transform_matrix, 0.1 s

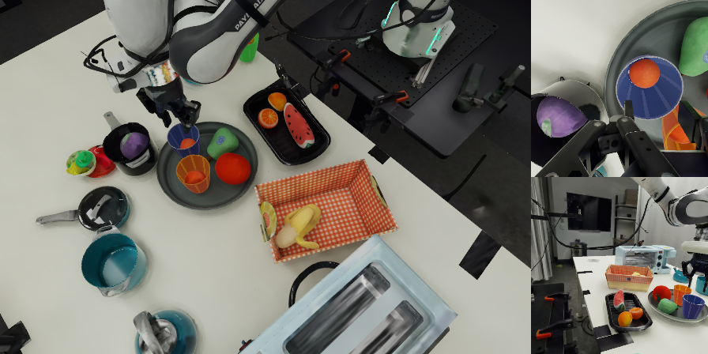R 671 -164 138, 2 2 -100, -45 89 1, 47. Camera 849 324 811, -31 -34 -89, -73 68 0
matrix: -0.893 -0.449 0.015 0.671 -0.449 0.893 0.023 -0.164 -0.024 0.014 -1.000 0.138; gripper: 0.047

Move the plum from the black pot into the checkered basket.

matrix: -0.942 -0.334 0.043 0.721 -0.332 0.942 0.051 -0.211 -0.058 0.033 -0.998 0.150
